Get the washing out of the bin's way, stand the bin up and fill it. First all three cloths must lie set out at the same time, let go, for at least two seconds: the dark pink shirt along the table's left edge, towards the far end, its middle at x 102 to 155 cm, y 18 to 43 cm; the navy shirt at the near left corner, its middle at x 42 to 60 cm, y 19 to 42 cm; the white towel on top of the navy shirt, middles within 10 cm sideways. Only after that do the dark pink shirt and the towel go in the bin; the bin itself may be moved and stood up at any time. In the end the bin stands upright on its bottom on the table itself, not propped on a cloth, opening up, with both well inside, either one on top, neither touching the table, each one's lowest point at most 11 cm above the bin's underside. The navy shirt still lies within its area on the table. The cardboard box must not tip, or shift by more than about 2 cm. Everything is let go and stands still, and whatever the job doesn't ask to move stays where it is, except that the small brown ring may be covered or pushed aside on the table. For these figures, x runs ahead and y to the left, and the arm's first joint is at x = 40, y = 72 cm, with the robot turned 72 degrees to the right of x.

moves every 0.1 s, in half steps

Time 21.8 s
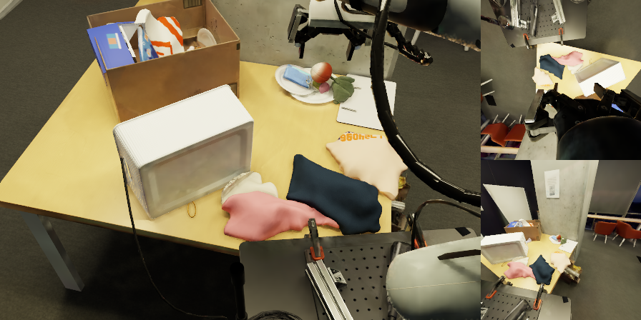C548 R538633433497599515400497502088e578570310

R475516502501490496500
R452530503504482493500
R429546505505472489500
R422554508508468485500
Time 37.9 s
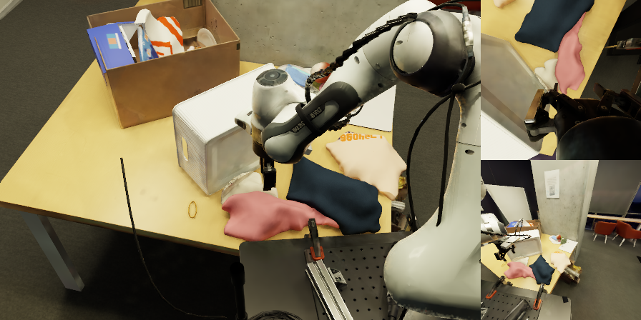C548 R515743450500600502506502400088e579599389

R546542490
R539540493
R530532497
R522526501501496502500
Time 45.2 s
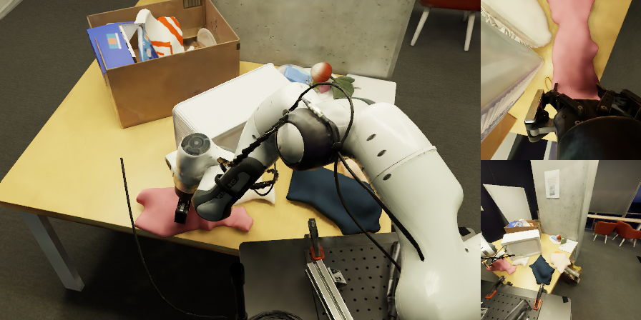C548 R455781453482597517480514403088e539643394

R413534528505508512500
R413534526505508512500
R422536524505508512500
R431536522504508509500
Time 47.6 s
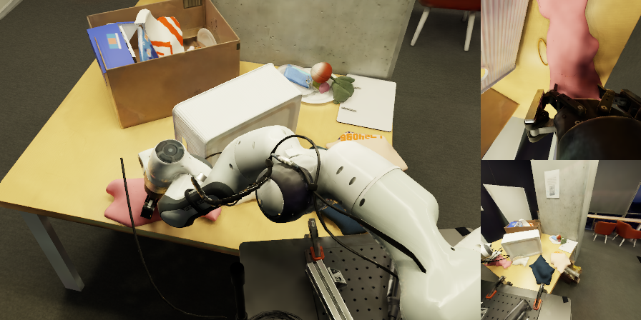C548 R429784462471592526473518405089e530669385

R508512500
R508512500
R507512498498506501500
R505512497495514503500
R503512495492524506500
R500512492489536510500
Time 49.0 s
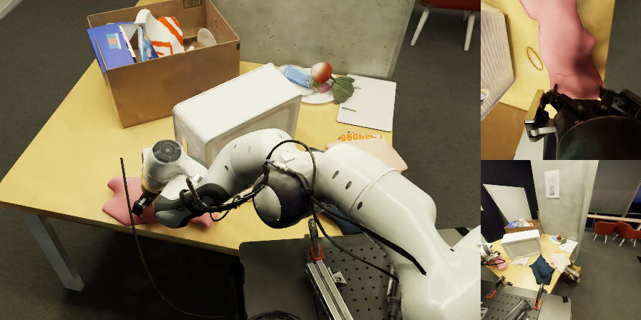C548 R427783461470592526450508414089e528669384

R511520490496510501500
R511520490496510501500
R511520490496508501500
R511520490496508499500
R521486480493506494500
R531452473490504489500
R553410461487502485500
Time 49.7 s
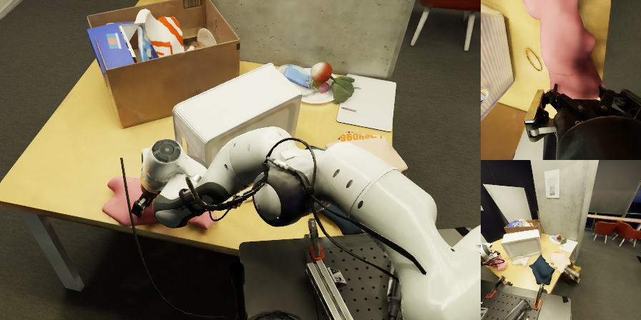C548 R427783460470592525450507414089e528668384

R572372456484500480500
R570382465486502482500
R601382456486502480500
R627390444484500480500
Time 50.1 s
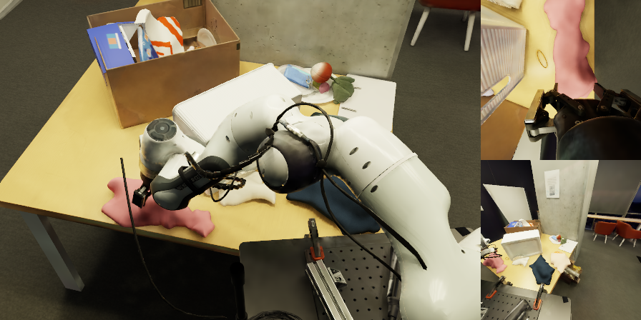C548 R432768457477595520452506413089e530648388

R612420447488502483500
R617432448487502485500
R617442448491502487500
R620446447491502487500
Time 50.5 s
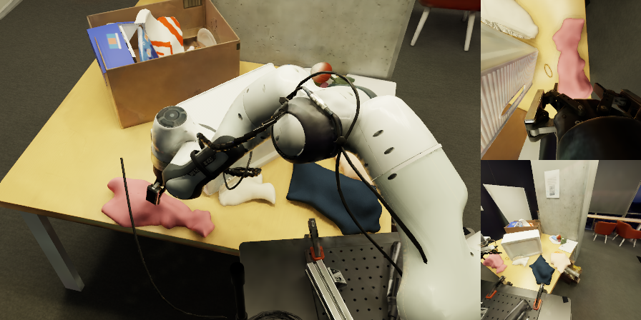C548 R445761453483598514452505412089e536632390

R601452454492502490500
R603448457494500492500
R605448457494500492500
R614446455494498492500
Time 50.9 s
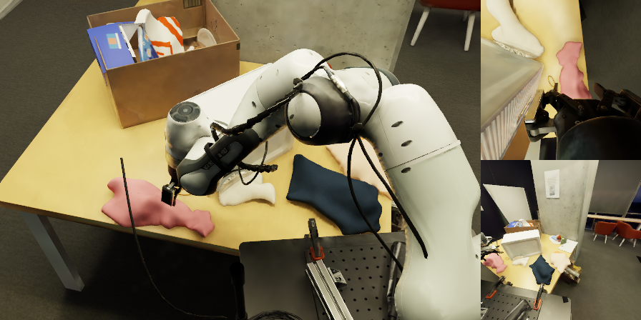C548 R457758449487599510452503412089e542623391

R598450462496498493500
R600450462496498493500
R603450463498500493500
R610448461496500493500
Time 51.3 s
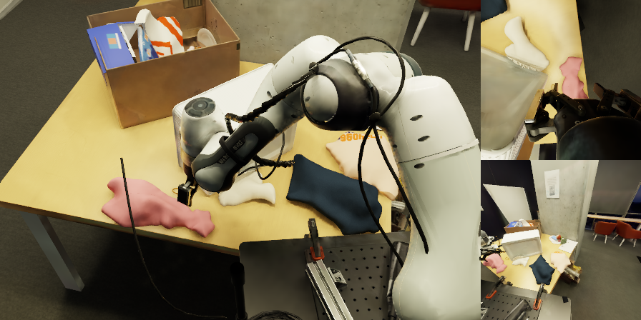C548 R469755446491599508452502412089e547615391

R594452467
R599452472497500495500
R602454477
R612456478497500495500
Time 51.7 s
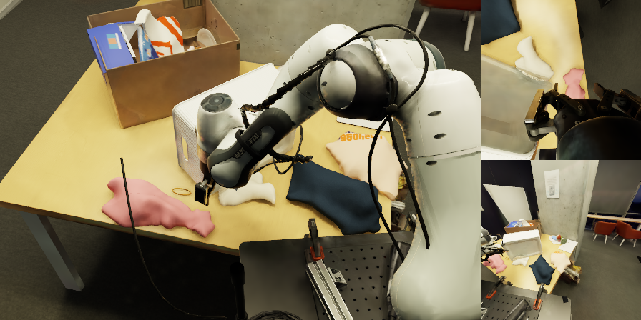C548 R481752445494600505452502412089e553609390

R593460479
R596460486497502497500
R596462492
R606464497499504498500
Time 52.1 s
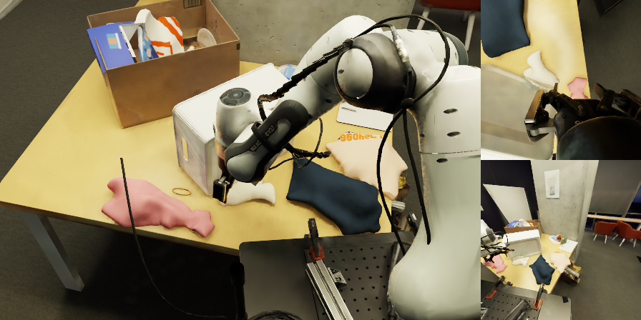C548 R493751445496600503452501412089e559605389

R590466495
R590470501
R591472507500504500500
R598472513
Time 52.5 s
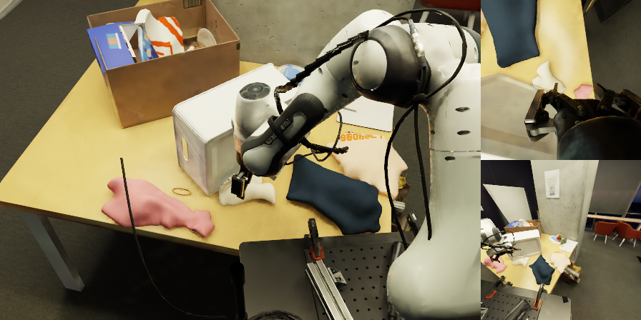C548 R505750448498600502450500413089e565602389

R582474509500504500500
R583476514
R583476516500504500500
R592478520
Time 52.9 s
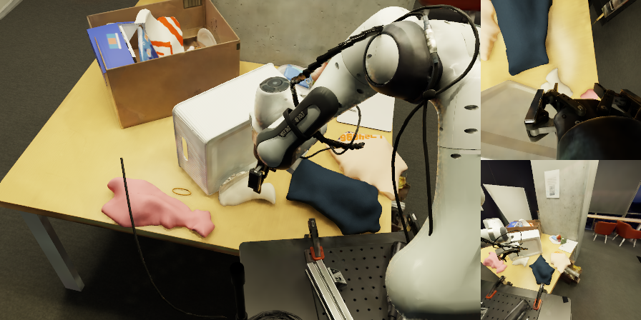C548 R516750453498600501449500414089e571602390

R579476515500504500500
R583478516500504498500
R584478518500506498500
R591478522500506498500
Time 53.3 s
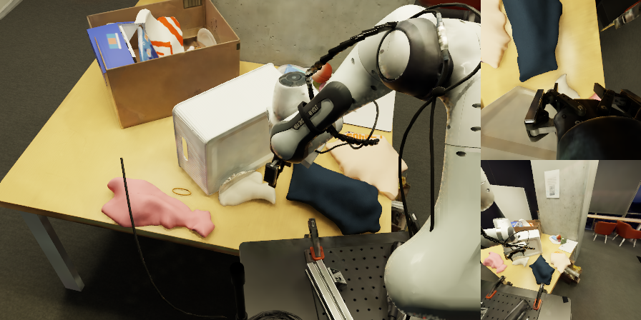C548 R527750458497600501447499415089e576602391

R578478517
R583480522
R586480527501504496500
R593482533499506496500
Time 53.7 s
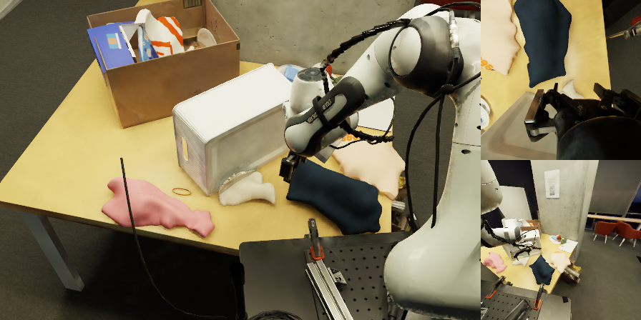C548 R538750462498600500445499416089e581602391

R580482527501504496500
R578484527501504496500
R572488526
R568490525499504498500
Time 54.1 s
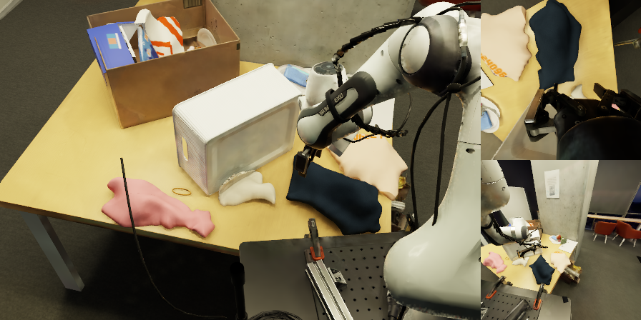C548 R549749466499600500444500417089e585602391

R562492523
R553492519
R543494517500504498500
R536494513
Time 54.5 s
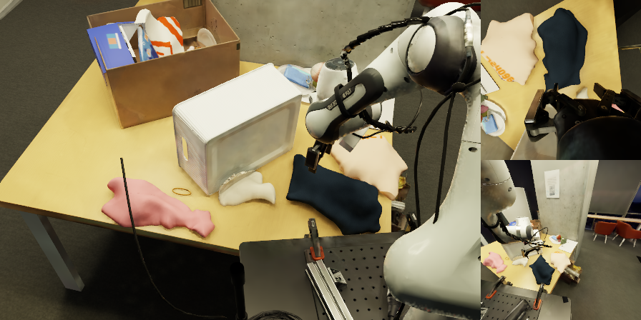C548 R555749469499600500443499418089e588603391

R533492510
R529492509
R531492507
R531492507
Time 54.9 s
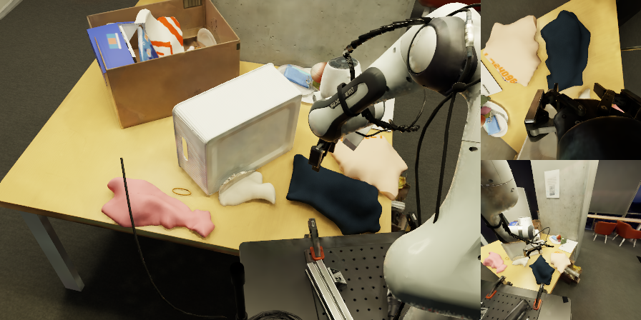C548 R558749471500600500442500418088e589604392

R531492507
R526492504
R520490503
R515490499
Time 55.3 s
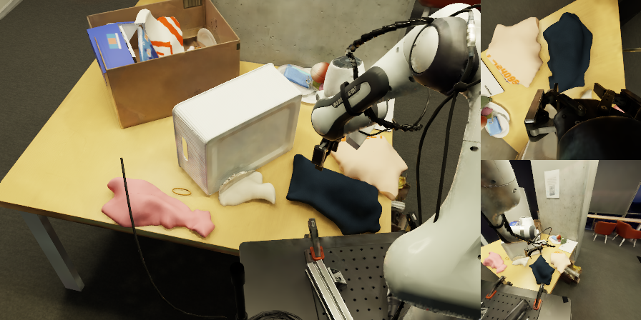C548 R560750472500600500442500418088e590604392

R513490499
R513490499
R513490499
R513490499
R509490498
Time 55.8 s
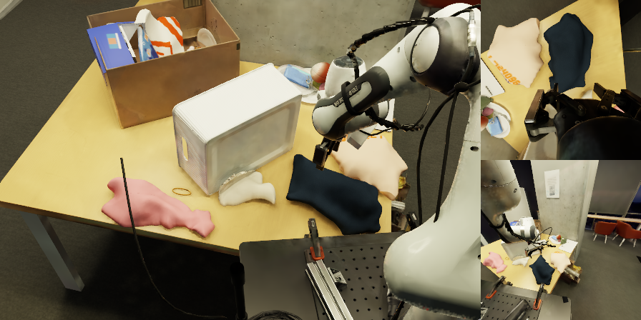C548 R561749472500600500442500419088e590604392

R507490498
R503492497
R501492496
R499494494
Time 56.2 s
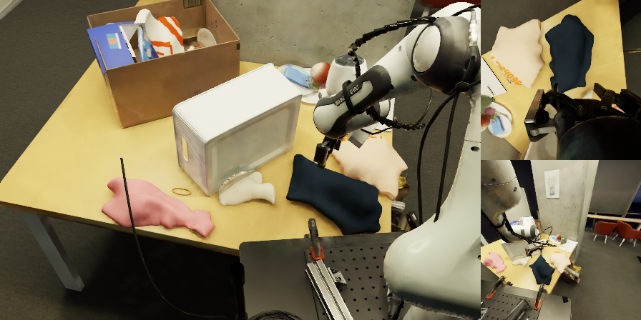C548 R562749473500600500442500419088e590604392

R499498494
R498500491
R498500493
R499500496
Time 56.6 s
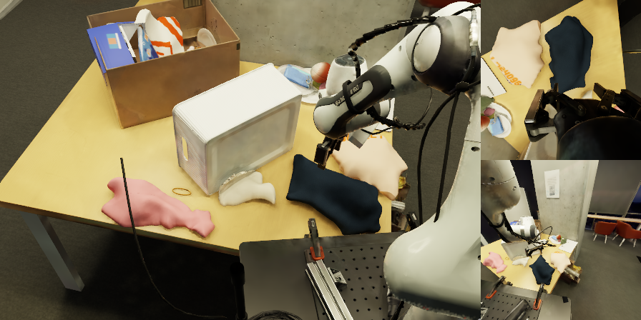C548 R562748472500600500442500419088e590603391

hold
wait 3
R507522496
R514544491
R523570489
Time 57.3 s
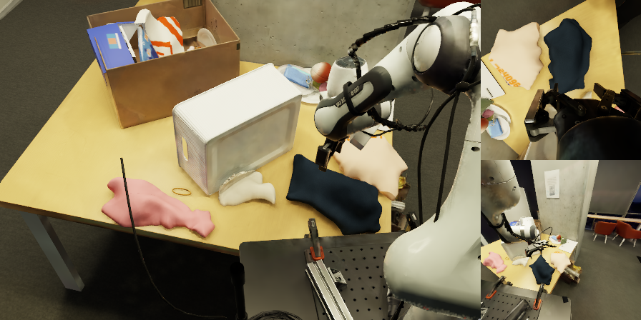C548 R564750470500600499442499419088e591604392

R527594490
R519590496
R515596499
R511596505
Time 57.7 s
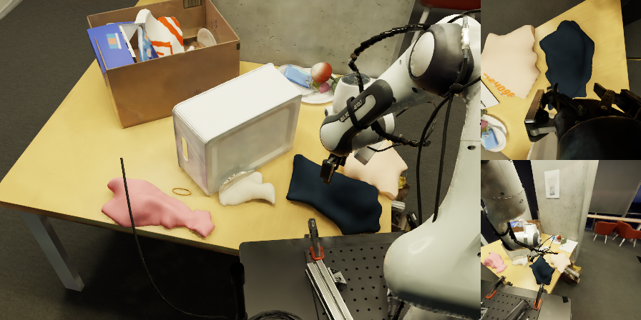C548 R567761466500600498441498419088e591609395

R508600510
R506604516
R503596521
R498586524
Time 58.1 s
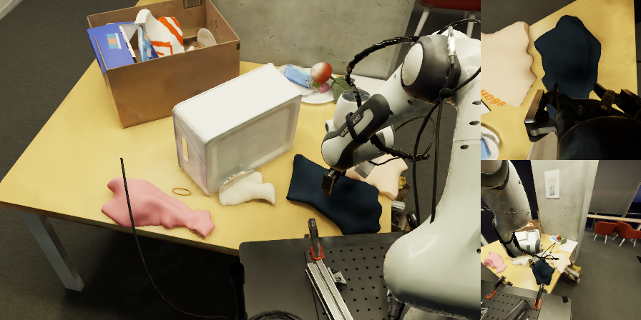C548 R569771465499600498441498419088e591615398

R498564524
R495546521
R502544500
R511544482502502499500
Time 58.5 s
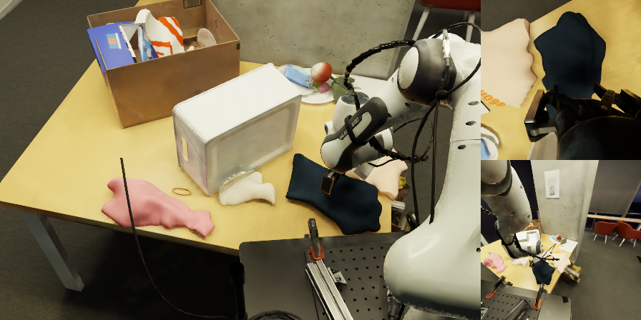C548 R569773466500600499442499419089e591618399

R520542462502504499500
R529542439500508500500
R539542417499510498500
R544540404497510497500
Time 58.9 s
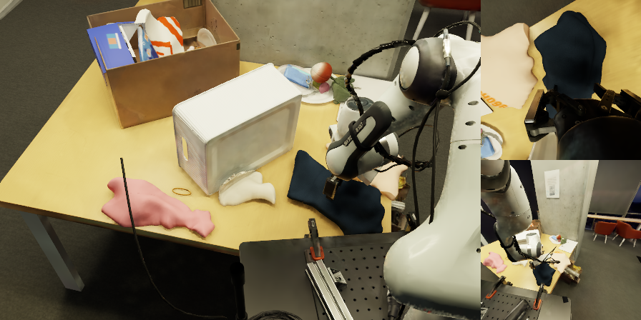C548 R572774463499600502441501420089e591616399

R536538412494508499500
R529534414492508498500
R523532423492508498500
R520530427494508499500
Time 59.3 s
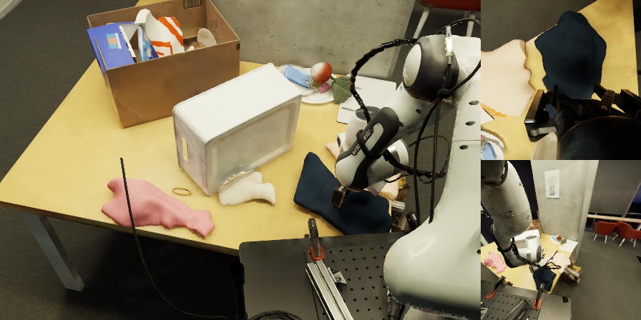C548 R576775457499600502439501421089e592614398

R518530432494506499500
R512528443494504499500
R510528449494504499500
R507528452496504499500
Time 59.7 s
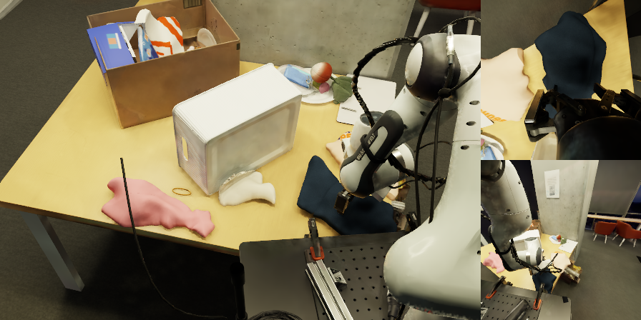C548 R578775452499600502438501422089e592613397

R507528452496504499500
R507528452496504499500
R510526451494506499500
R506526456494504499500
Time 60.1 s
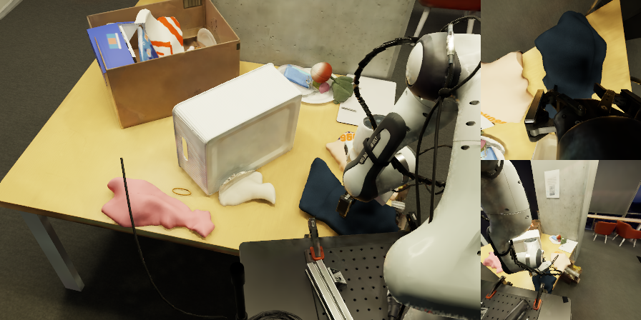C548 R579775449499600502437501422089e592612396

R503526462494504499500
R502526467
R499526471
R498526473
R498526473
R498526473
R498526473
R498526473
R499492477
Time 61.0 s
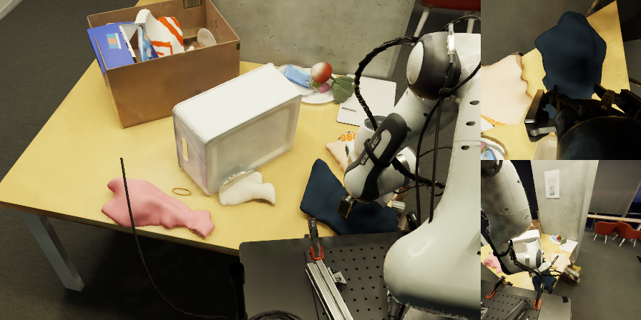C548 R580775448499600501437501423089e593611396

R501456480
R497412485
R495374495
R468362513500498500500
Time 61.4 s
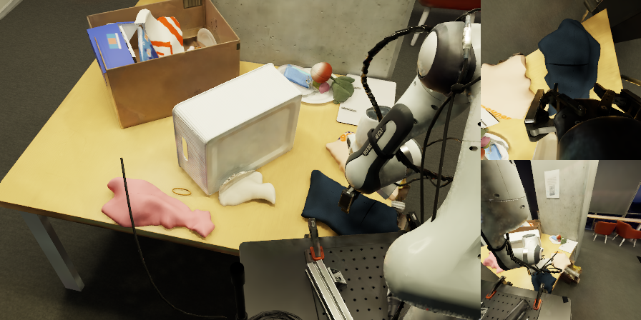C548 R579768448499600500436500423089e594606392

R443366523500494502500
R422408526500492502500
R409450528499490504500
R408482531501490504500
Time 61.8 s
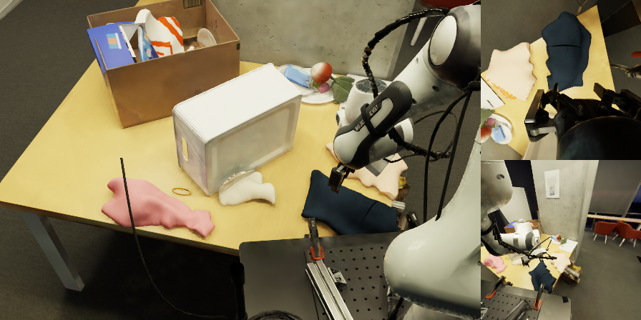C548 R568750452498600502439500421089e592595384

R434502525499494504500
R434508536500496502500
R428514544501496502500
R413516553501496504500
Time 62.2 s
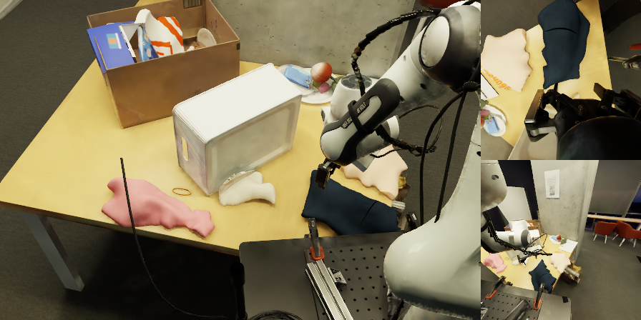C548 R560748455497600503442501419089e589595385

R427518546
R423520547499498504500
R420520551499498504500
R410520557501498504500
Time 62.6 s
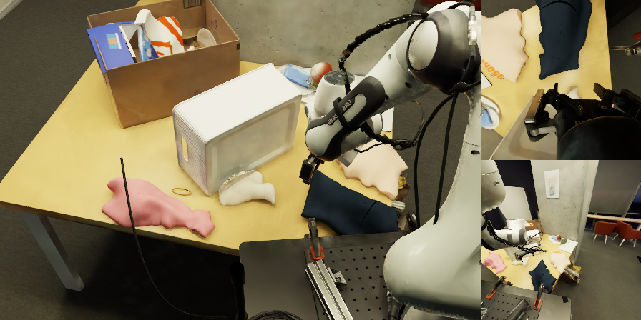C548 R548749460495600504446500416089e586598388

R425520548
R423528547499500504500
R420534549499500504500
R411540553501500504500
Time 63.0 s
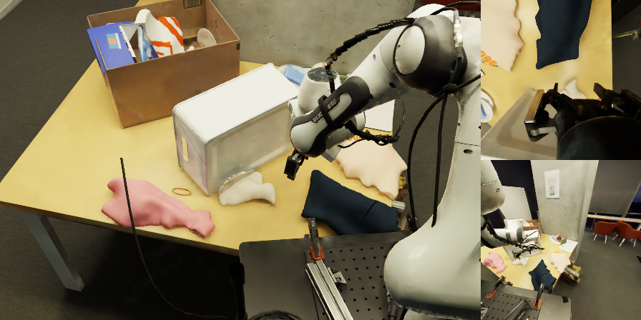C548 R537750465493600505449500414089e582602391

R428536544
R430552543
R434566542500502502500
R432578545
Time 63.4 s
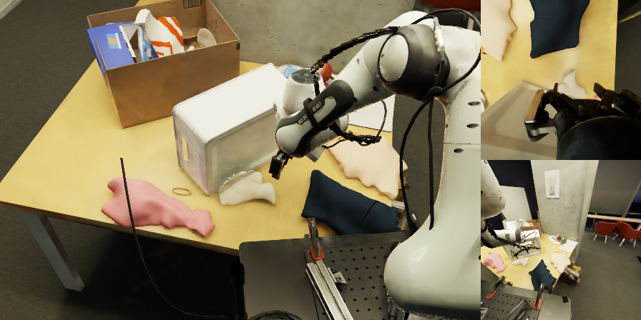C548 R528753468491599505450500413089e578607394

R449570541
R456578537
R467580533
R472580532500504498500
